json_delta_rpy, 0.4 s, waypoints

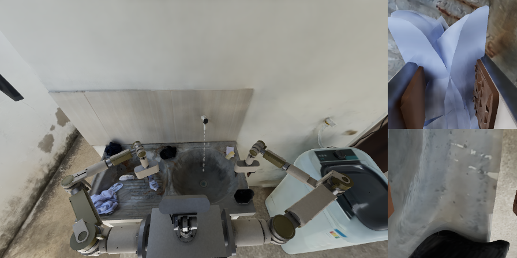R 394 -402 99, 0 0 -100, -2 -100 0, 84. L 394 259 89, -8 0 -100, 39 -92 -3, 23. Camera -111 -14 1163, 68 -4 -74, -5 -100 1

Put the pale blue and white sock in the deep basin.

{"right": {"position": {"x": 0.1, "y": -0.1, "z": 0.0}, "rotation": {"roll": 0.1, "pitch": 0.0, "yaw": 0.0}}, "left": {"position": {"x": 12.1, "y": -154.4, "z": -2.3}, "rotation": {"roll": -3.9, "pitch": -7.4, "yaw": -6.0}, "grip": 0.00}}
